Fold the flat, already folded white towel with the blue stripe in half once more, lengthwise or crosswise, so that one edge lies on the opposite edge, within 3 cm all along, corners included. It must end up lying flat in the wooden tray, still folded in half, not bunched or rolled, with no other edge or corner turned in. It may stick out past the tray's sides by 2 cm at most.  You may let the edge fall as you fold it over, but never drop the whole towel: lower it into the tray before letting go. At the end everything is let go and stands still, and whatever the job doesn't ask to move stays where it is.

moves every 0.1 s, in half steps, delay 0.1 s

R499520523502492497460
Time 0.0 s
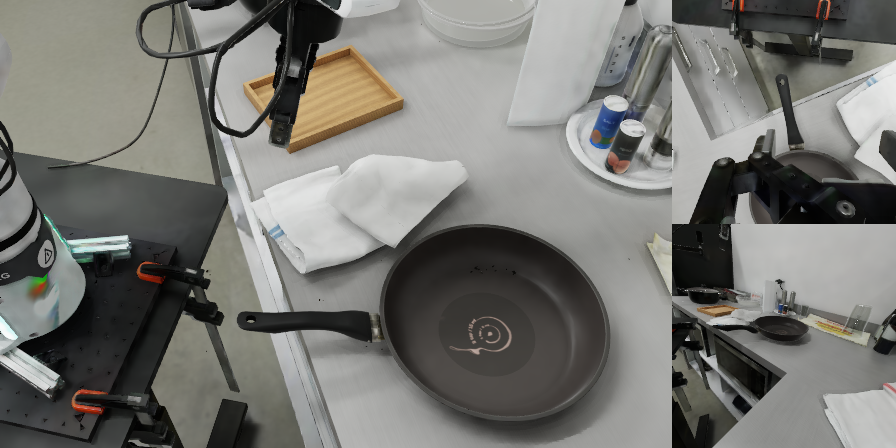C550 R486629393480597487510515598089e384533391

R497538547503484495460
R497556568504478493460
R495550562506480494464
R493554563507480493473
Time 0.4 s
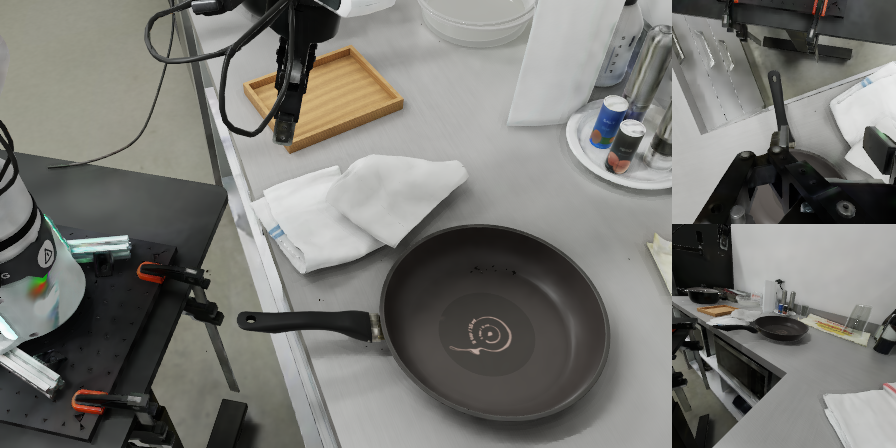C550 R486633398482597486504515599063e385532391

R496558563508478491482
R496564570510476492491
R497554558509480494500
R496556560509480494500
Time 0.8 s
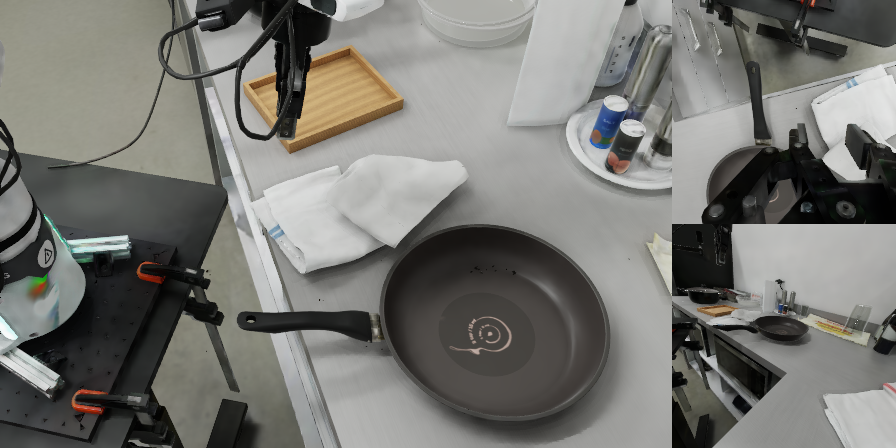C550 R485641407487598487494512599040e385532391

R497560561509478494500
R497566568510476492500
R495556557508482496500
R495558557508482496500
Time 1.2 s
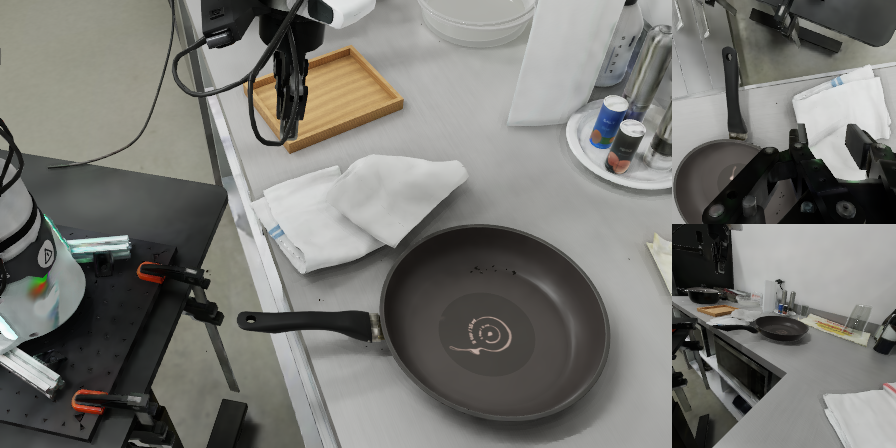C550 R485650416491599489485510598040e388532391

R498562559509480497500
R498570567511478495500
R496560555509482497500
R496564555509482497500
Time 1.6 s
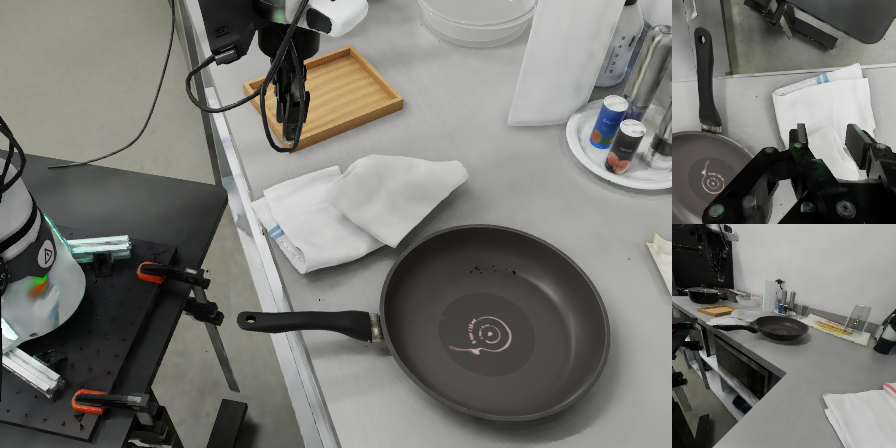C550 R485658424494599490476508597040e394532392

R498566557509482497500
R496574563509480497500
R497562551507484497500
R498566549507482497500
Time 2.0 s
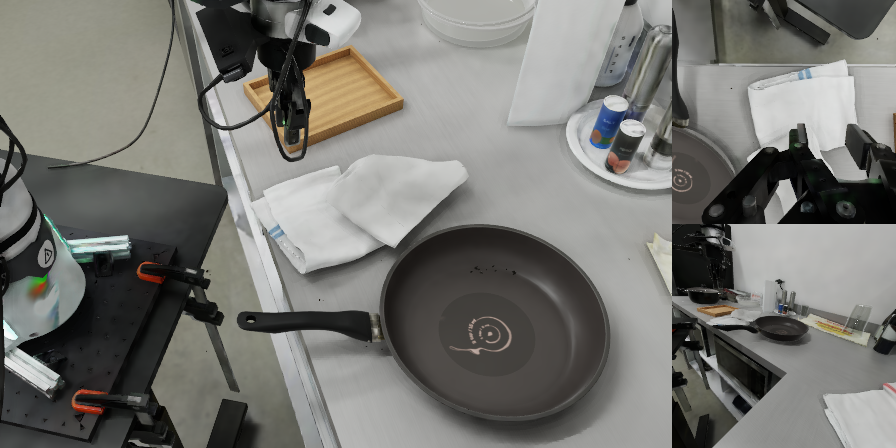C550 R484668432496600494468504595040e402532393

R501570549505482496500
R500578553506480494500
R499566545505486496500
R497570547507488497500
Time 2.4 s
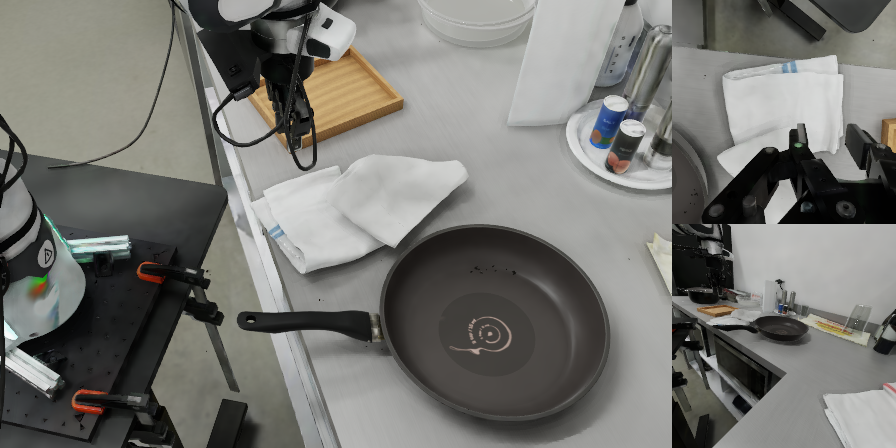C550 R484677438498600497459502591040e412533394

R499574548507490497500
R501582552507488497500
R501568544506492499500
R505574542504494501500
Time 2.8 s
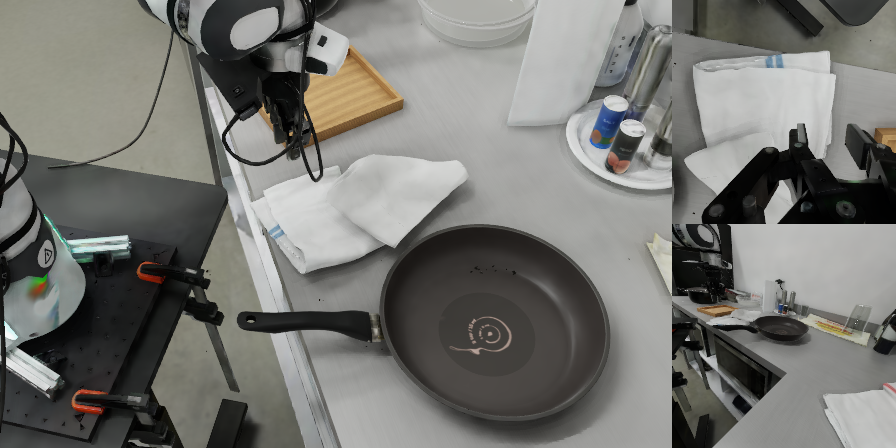C550 R482688444500600499453501588040e423536396

R510578538
R513580535504498498500
R511568529
R510562524
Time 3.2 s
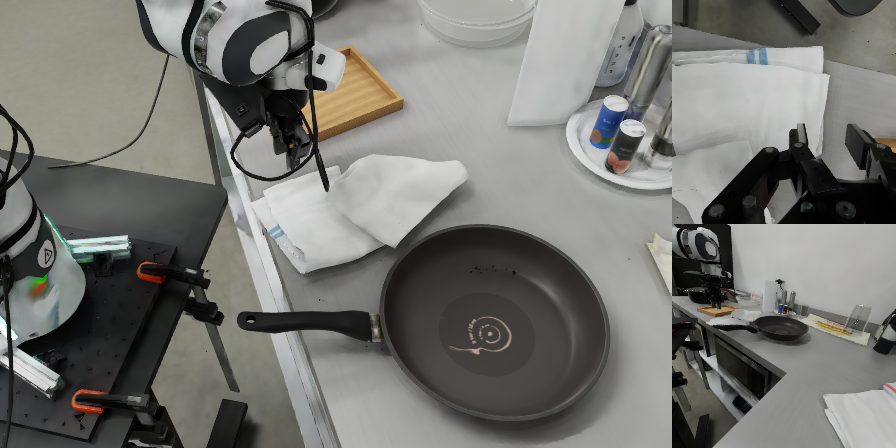C550 R482698448499600500450499586040e435542398

R512552518
R514544515
R513538513
R514530512
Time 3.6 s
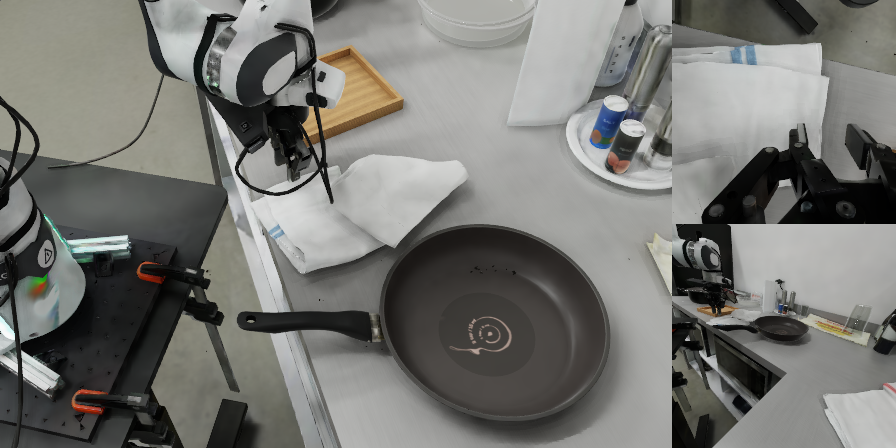C550 R481706450499600501449498586040e442547401

R512526511
R513522509
R512522508
R512522508
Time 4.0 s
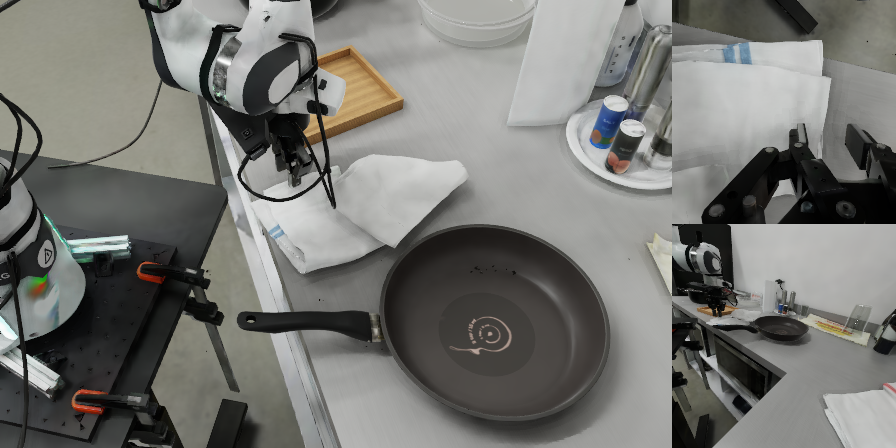C550 R482709450498600501450498586040e445549403

R512518508
R512512508
R512506508
R510504507
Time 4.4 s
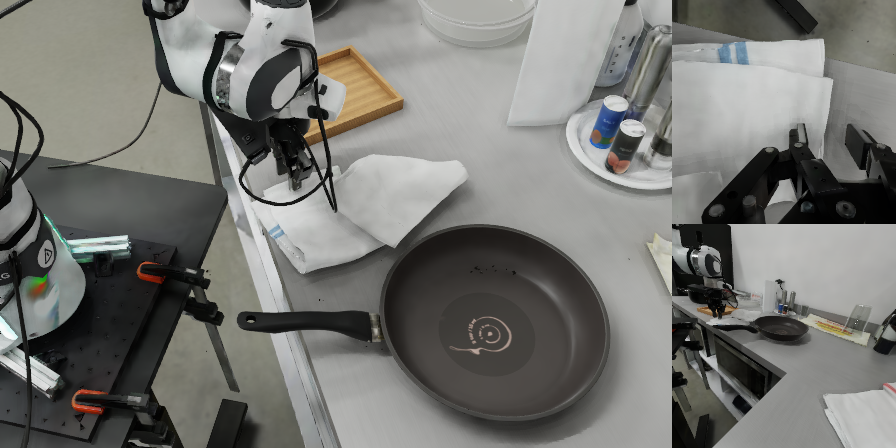C550 R482712450498600501450498586040e447551404

R511502505
R508502503
R505502503
hold
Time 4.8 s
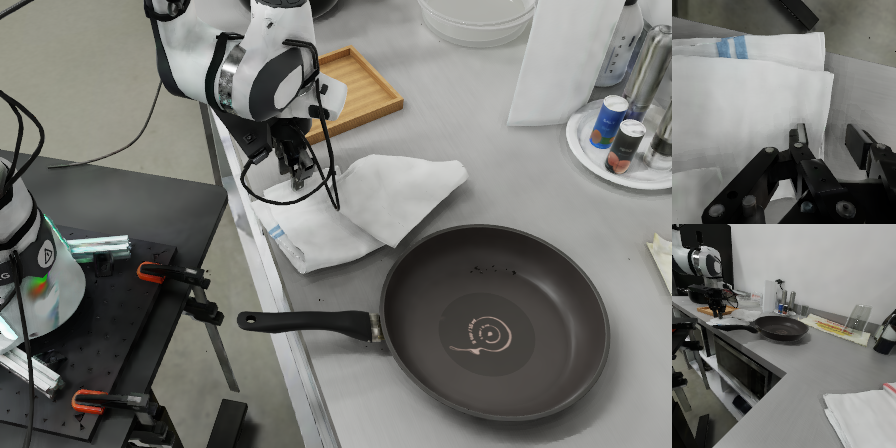C550 R483712451500600501450499587040e447551405

hold
hold
hold
hold
R499504497500498500460
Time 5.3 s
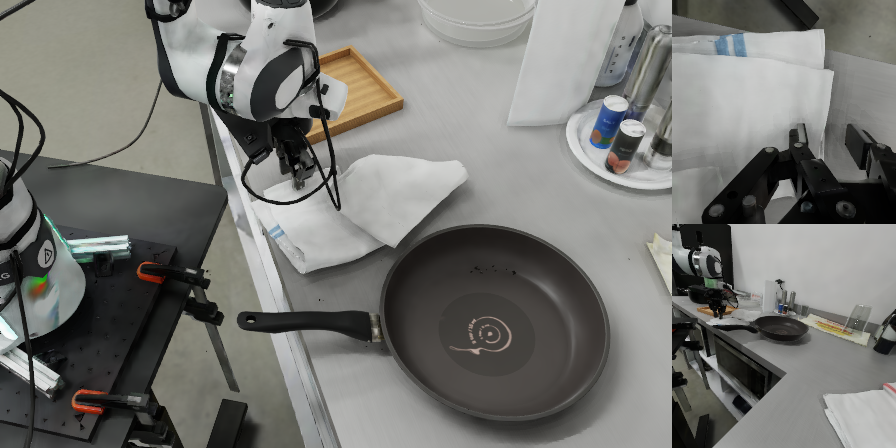C550 R483712451500600501450499587040e447551405

R501508496500496500460
R499506497500498500463
R498506499499498502472
R496506499499498502481
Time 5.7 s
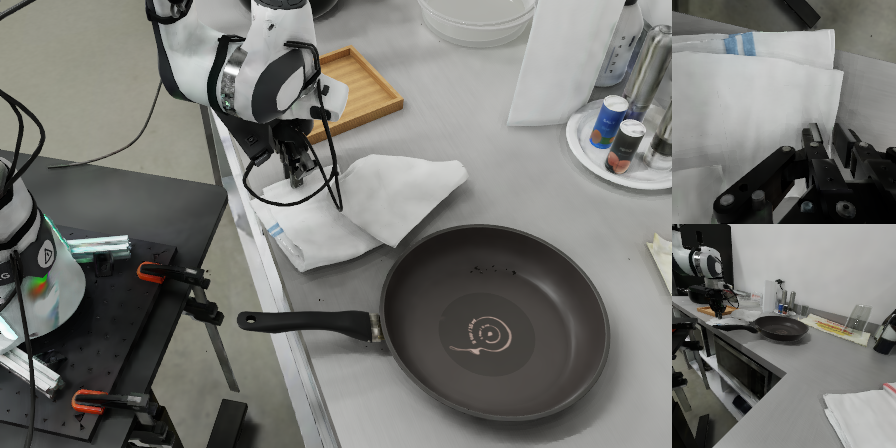C550 R484712451501600501450499586014e447552405

R497506498499498502491
R486498510499498502491
R478490521499498502491
R465478537502500504491
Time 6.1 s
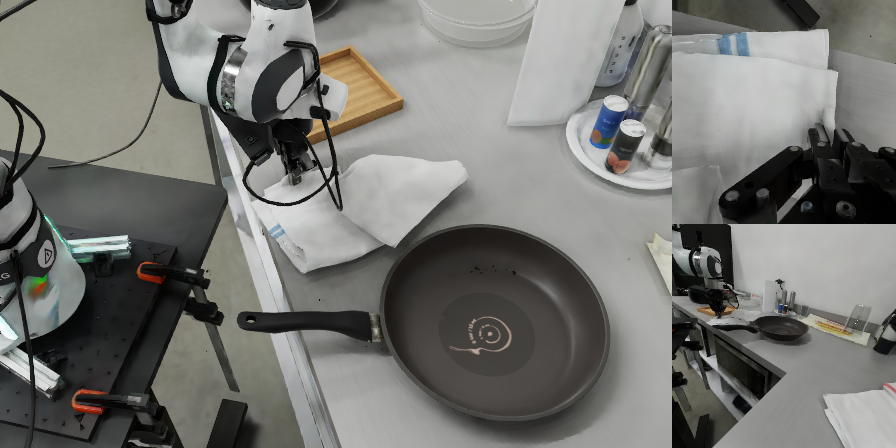C550 R483712451500600501449499586009e447552406

R455468552504500505491
R445456560510502510491
R441444562514504512491
R454446539512502511491
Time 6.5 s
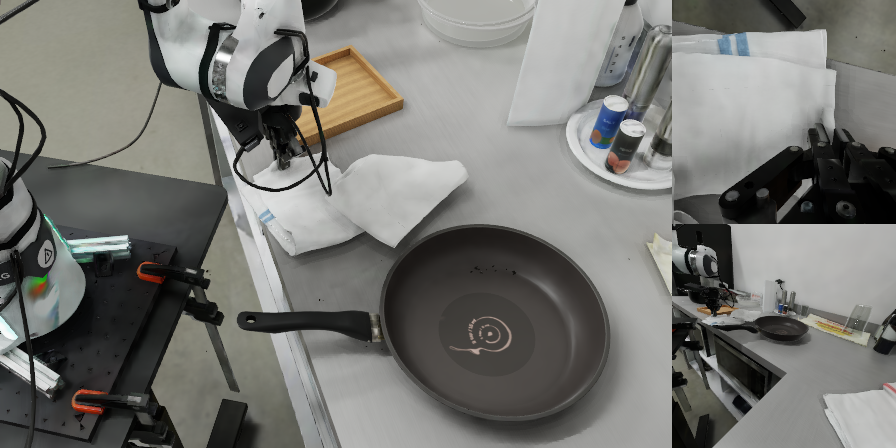C550 R477711461498600506449494586009e447551406

R459428528518500512491
R458412527525498517491
R464386529533498520491
R468370534537496520491
